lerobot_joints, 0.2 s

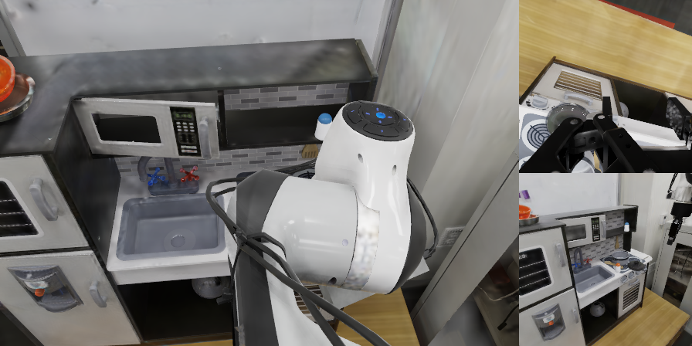R joints 0 -18 -18 -130 0 115 -32, 446 -139 257, 6 8 -99, -22 97 7, 56. Camera 142 0 858, 66 -13 -74, -18 -98 0
{"j1.pos": -0.3, "j2.pos": -17.8, "j3.pos": -17.9, "j4.pos": -130.4, "j5.pos": 0.1, "j6.pos": 115.3, "j7.pos": -31.7, "grip.pos": 63}

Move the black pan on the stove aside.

{"j1.pos": 0.8, "j2.pos": -13.5, "j3.pos": -20.8, "j4.pos": -131.8, "j5.pos": 6.0, "j6.pos": 125.4, "j7.pos": -40.3, "grip.pos": 61}
